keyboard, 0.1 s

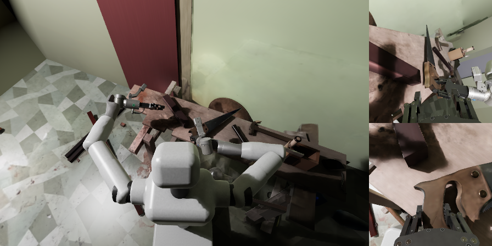R 59 1107 580, -19 75 63, 96 1 28, 37. L -151 981 713, 95 30 5, 29 -86 -42, 54. Camera 1145, -1 85 52, 100 1 0

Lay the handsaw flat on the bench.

R> f3 x37 L> x1
